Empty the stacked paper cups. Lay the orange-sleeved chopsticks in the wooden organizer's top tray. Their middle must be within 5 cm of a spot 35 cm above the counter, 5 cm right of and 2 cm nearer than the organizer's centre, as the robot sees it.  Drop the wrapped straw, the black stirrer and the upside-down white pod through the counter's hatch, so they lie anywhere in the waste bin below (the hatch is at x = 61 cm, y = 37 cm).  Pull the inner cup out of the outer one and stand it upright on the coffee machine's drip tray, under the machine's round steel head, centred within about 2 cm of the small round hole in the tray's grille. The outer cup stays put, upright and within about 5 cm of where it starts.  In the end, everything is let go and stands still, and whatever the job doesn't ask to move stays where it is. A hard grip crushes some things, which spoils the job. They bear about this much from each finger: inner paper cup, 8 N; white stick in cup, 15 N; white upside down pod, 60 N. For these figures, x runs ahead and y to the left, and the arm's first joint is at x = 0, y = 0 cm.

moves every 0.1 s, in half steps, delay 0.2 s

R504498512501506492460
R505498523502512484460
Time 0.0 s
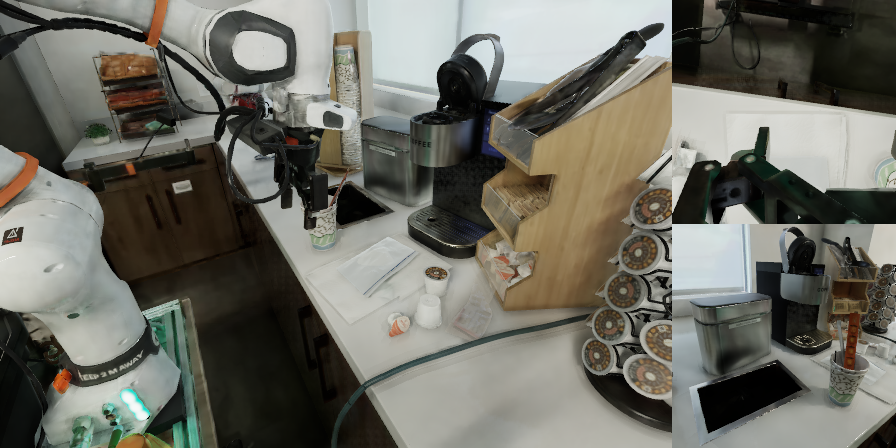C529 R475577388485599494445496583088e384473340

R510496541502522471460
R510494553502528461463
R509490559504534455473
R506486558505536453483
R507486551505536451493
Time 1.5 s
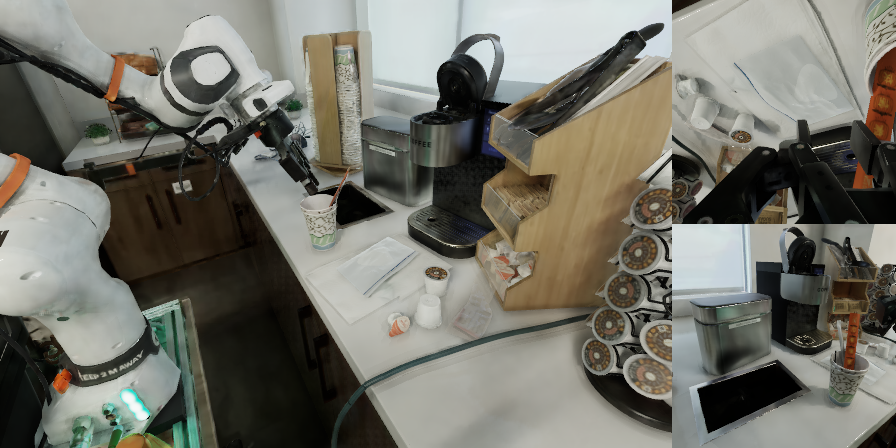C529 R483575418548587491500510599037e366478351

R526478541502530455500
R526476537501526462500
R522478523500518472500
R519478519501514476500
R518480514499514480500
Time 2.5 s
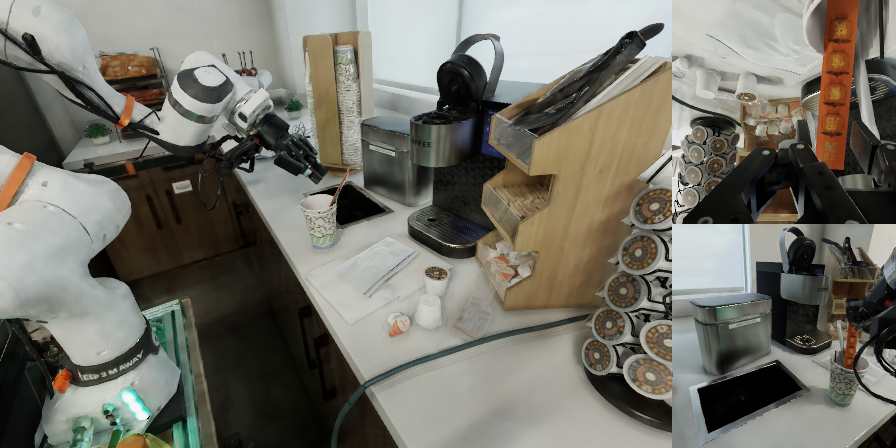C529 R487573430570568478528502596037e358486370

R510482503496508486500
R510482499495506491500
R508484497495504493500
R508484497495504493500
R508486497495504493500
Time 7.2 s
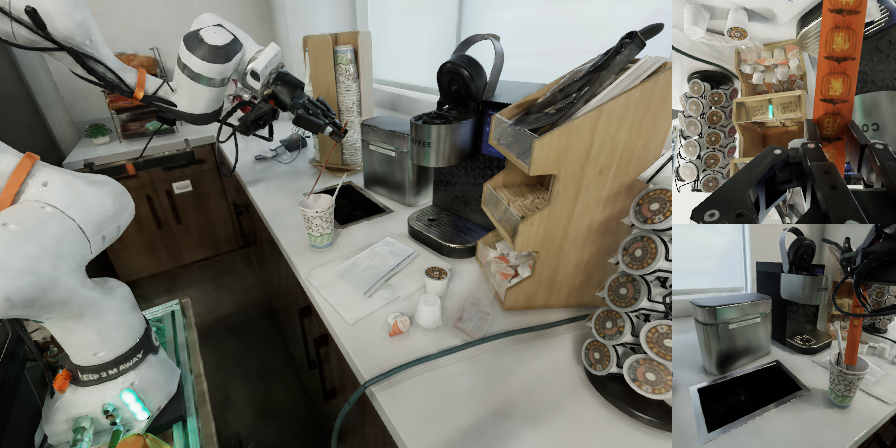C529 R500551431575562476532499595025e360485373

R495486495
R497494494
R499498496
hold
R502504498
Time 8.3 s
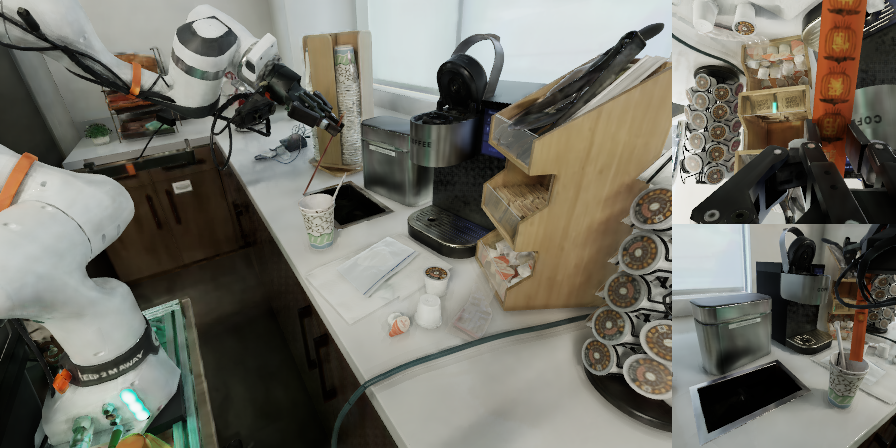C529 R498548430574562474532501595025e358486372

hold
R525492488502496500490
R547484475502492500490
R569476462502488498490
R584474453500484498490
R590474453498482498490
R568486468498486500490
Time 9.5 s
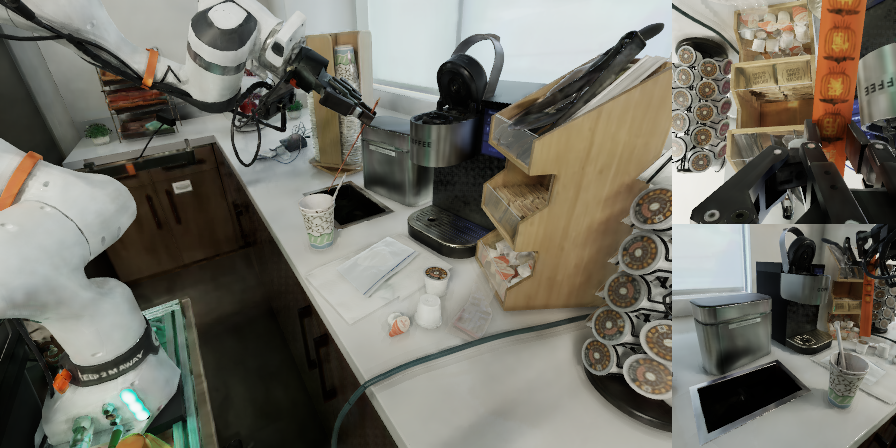C529 R516540418577561482523500597025e364482371

R577468487498486500490
R587458483500484500490
R573466489500488500490
R589454487500486500490
R603440487498484500490
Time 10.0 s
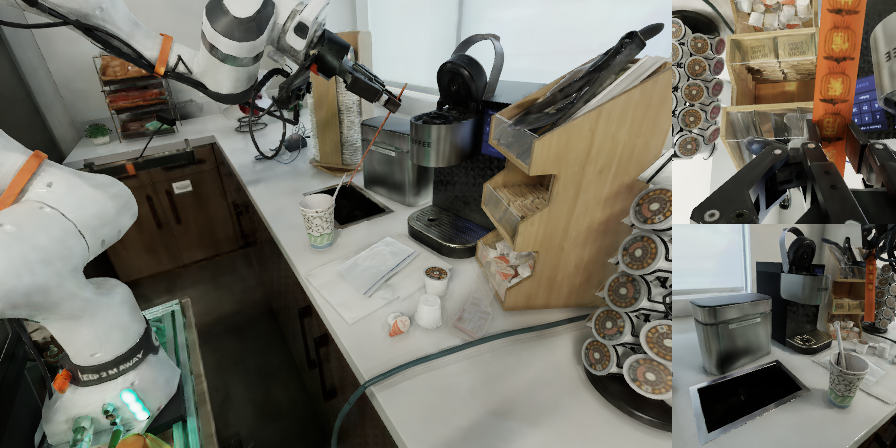C529 R527534411578561487517500599025e372479369

R621420485498482500490
R635410483498482500490
R641408486500482502490
R642410488500482502490
R642412488501482504490
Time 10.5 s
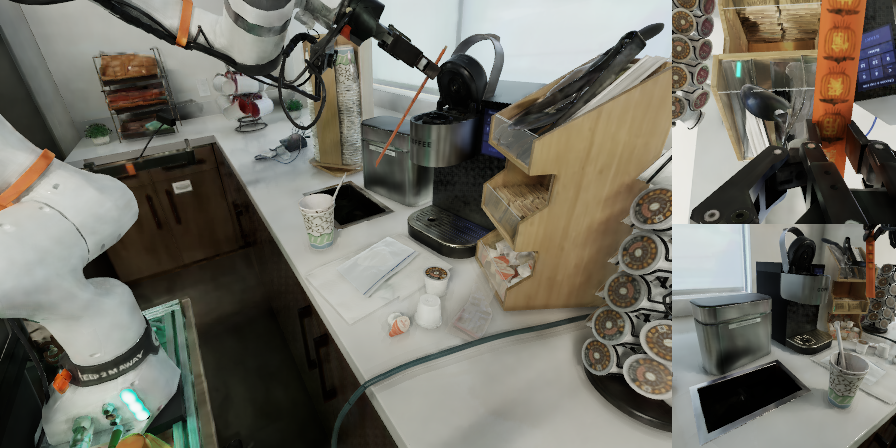C529 R543519407580560493509500600025e384475365

R638414488501484506490
R639422484501484508490
R643428481501484508490
R634452477501488508490
R625472472501490508490
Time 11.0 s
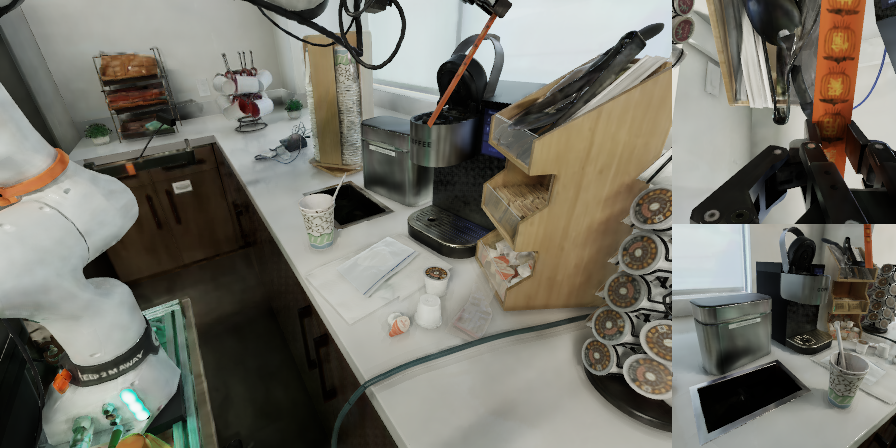C529 R565500401581558499500501600025e403472359

R617486471501492508490
R589498483501494508490
R583504476501496508490
R584510468501496508490
R585512459501498508490
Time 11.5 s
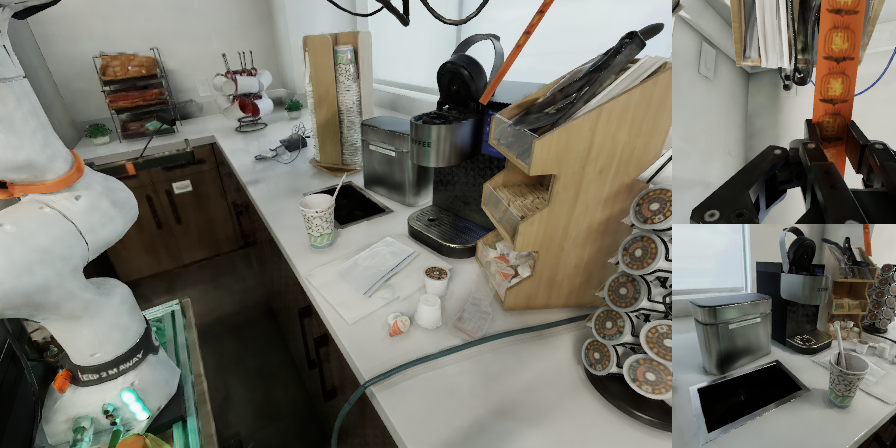C529 R582493394580559503496501600025e420474355

R576516465501498508490
R570518470501498508490
R563518475501498506490
R557518478501498506490
R551518478501500506490
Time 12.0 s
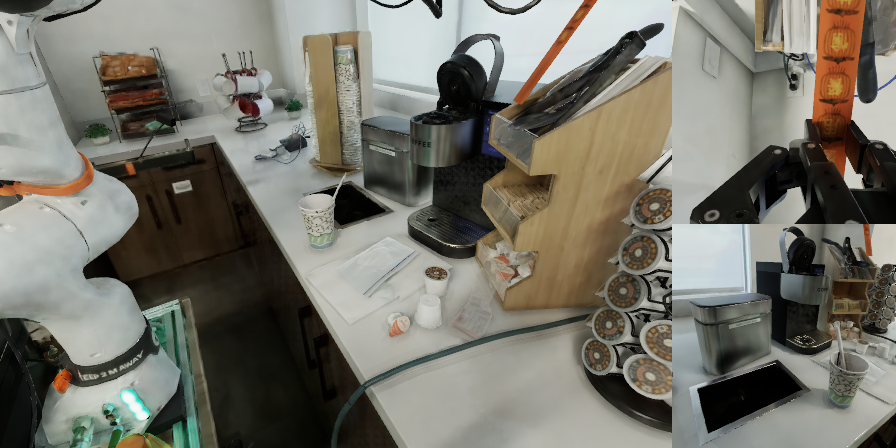C529 R593493387579561503495501600025e430478352

R546518481501500506490
R540518486
R535518489
R533518489
R533518487
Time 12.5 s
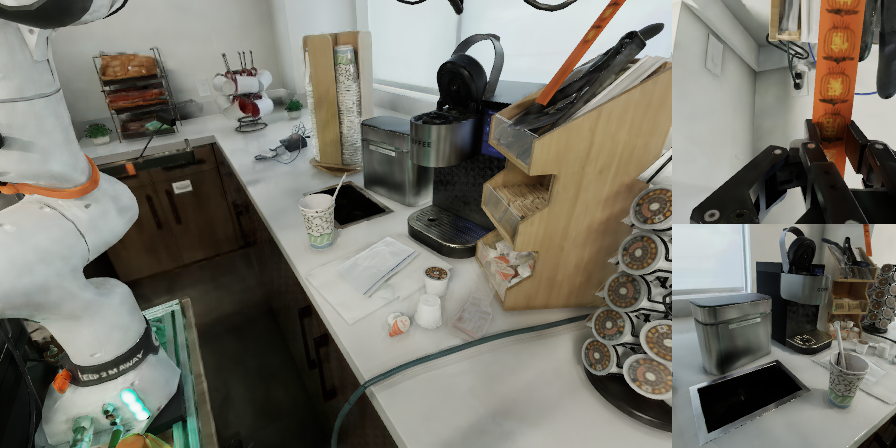C529 R599493383579561504495501600025e436480351

R533518487
R527520490
R521520495
R518520497
R516520498
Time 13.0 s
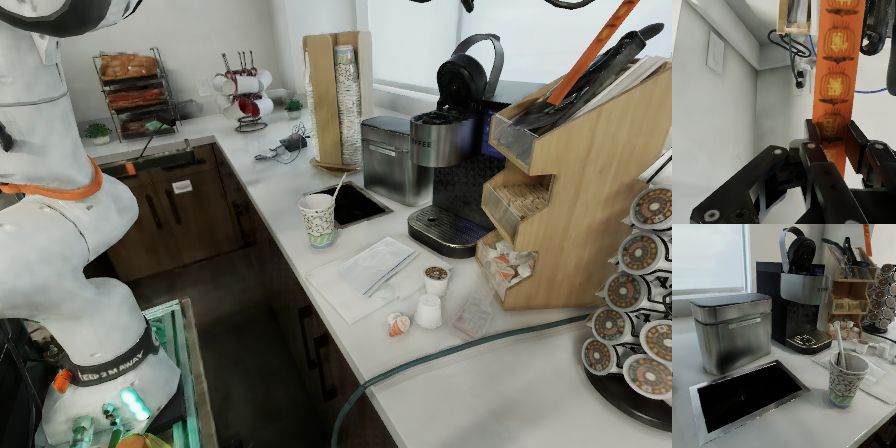C529 R602493381579561504494501600025e439482350

R514518498
R514516498
R510510499
R506506499
R502500498
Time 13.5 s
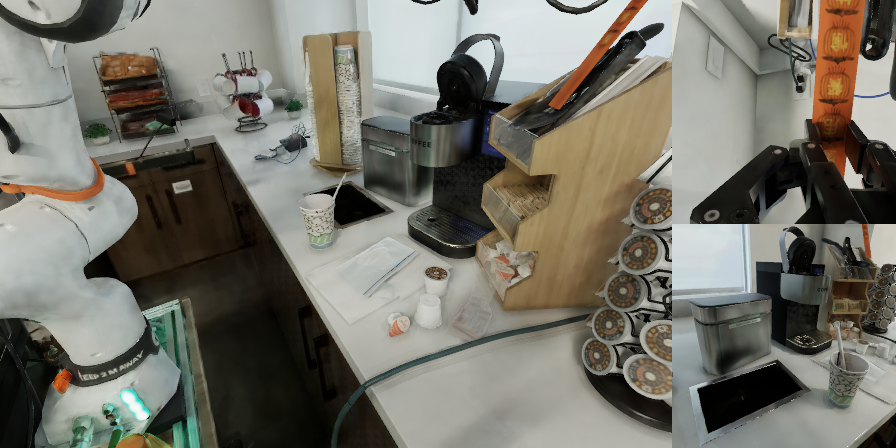C529 R604495381578563504494501600025e441483350

hold
R498498498
hold
hold
hold
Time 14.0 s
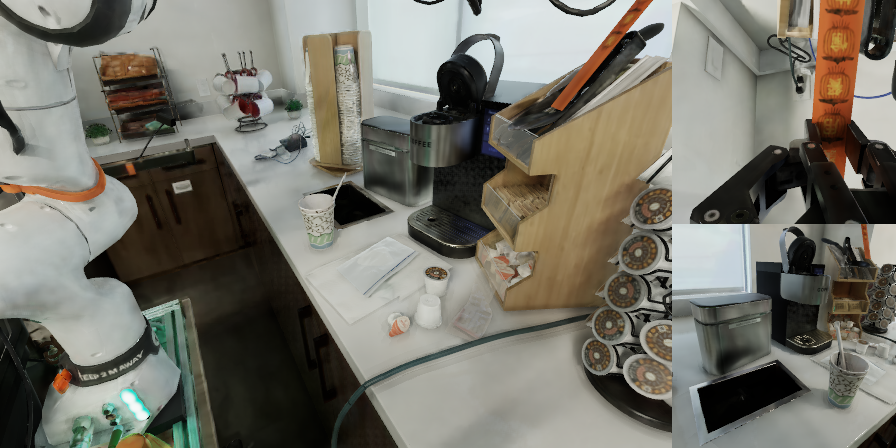C529 R605495381578563504494500600025e443484350

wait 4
R499514496501502504490
R503528495499506506490
R511548494499508510490
R520564495500512512490
R520570497502512514490
R518564499504512514490
R514542500505510509490
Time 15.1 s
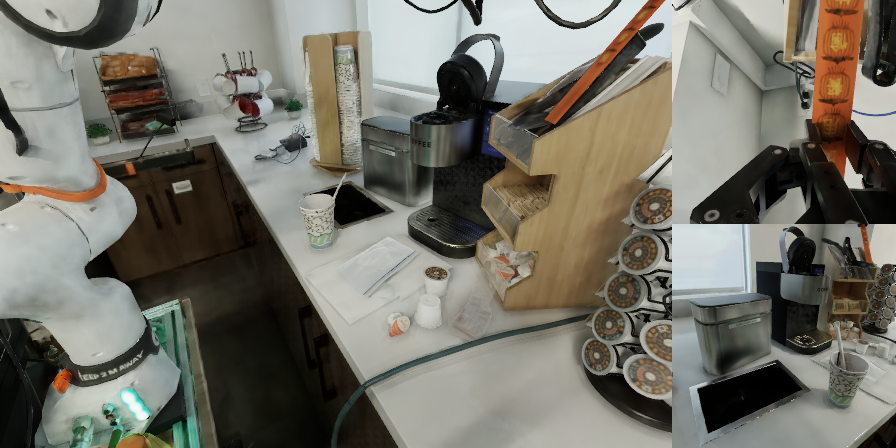C529 R605503380574568501497502600025e444485350

R510530499503508508490
R504524499503506508490
R502524500503506508490
R504516501503504506490
R504516501505504503490
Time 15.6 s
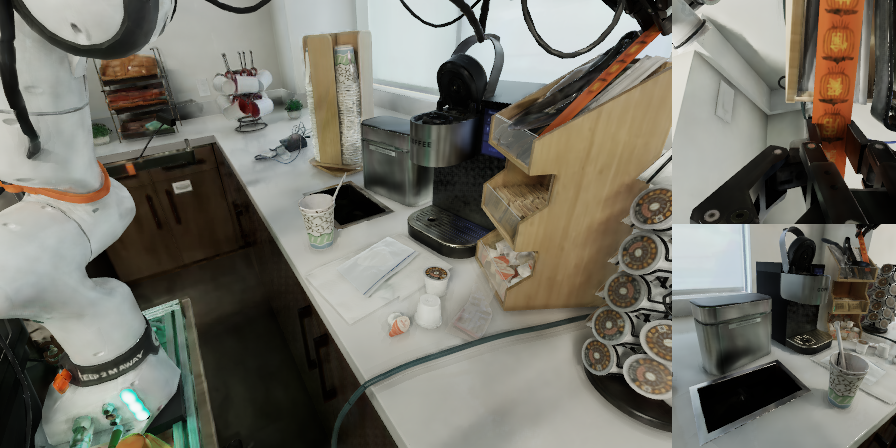C529 R605512379568573499499502600025e447487351

R504516501505504503490
R502518502505504503490
R502520502505504505490
R501520504505504505490
R501516504505504505490
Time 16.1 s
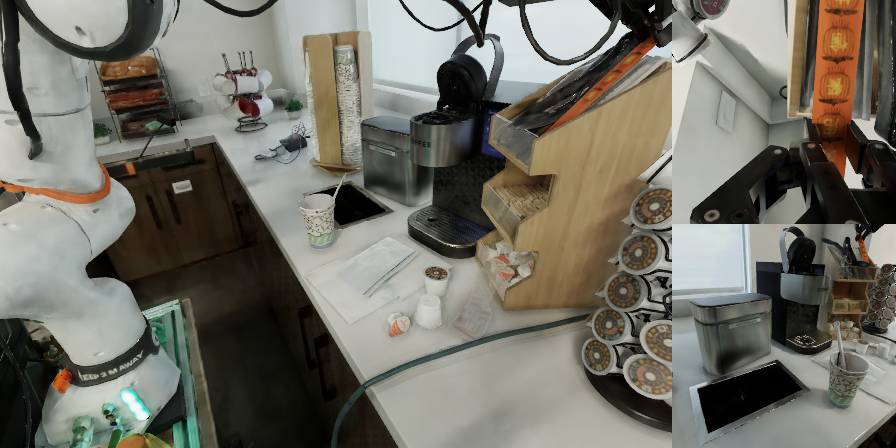C529 R605515379566575498500503600025e448487351

R503510506505504503490
R503506506506504501490
R505502505506504499490
R505500505506504499490
R505500505506504499490
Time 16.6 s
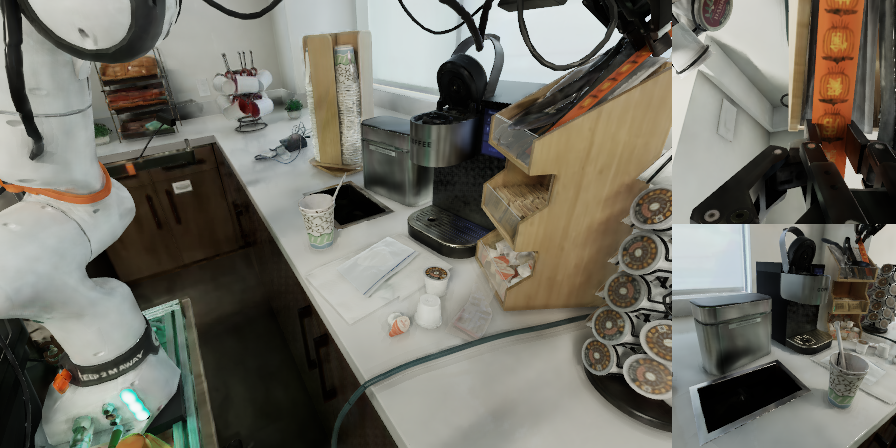C529 R604517378564577498500503600025e448488351

R505502505506504499490
R505500505
R505500503
R505500503
R505498503
R505498503
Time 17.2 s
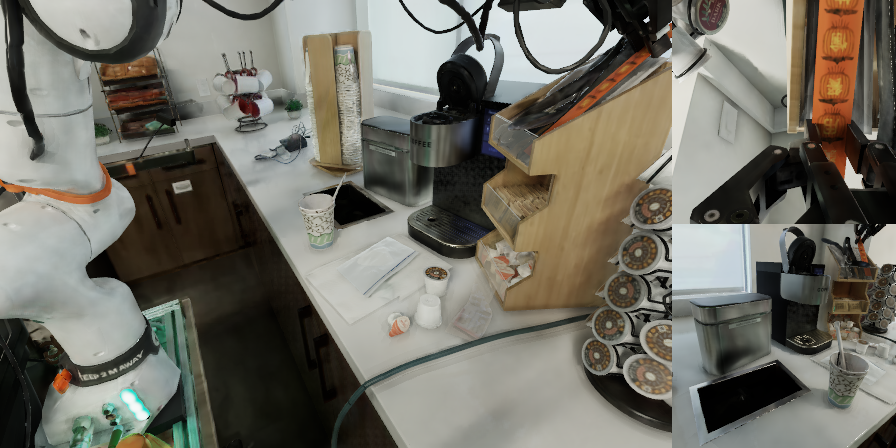C529 R604518379564577498502501600025e448488351

R502498502
hold
hold
hold
hold
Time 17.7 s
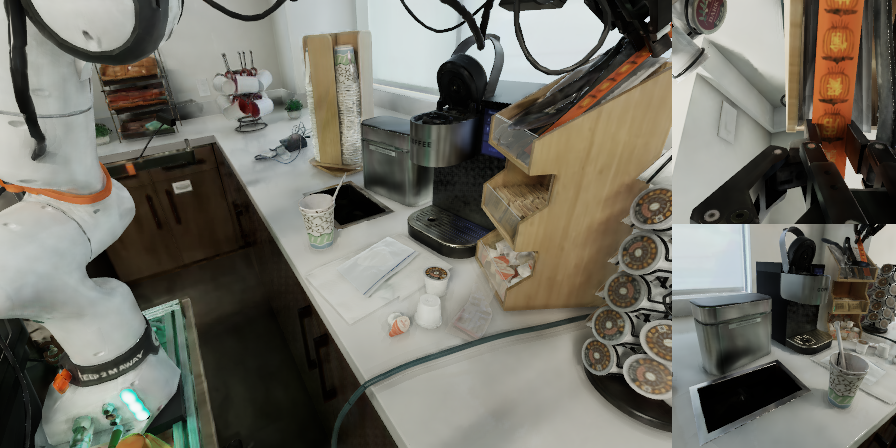C529 R604518379564577498502500600025e448488351

R500500500500498500514
R500500500500498500509
R500500500498498500509
hold
hold
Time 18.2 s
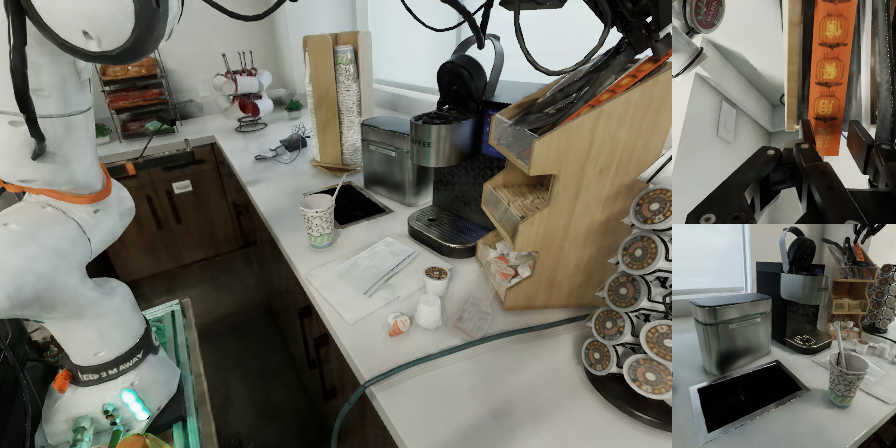C529 R605517379564577499502500600033e448488351

hold
hold
hold
hold
hold
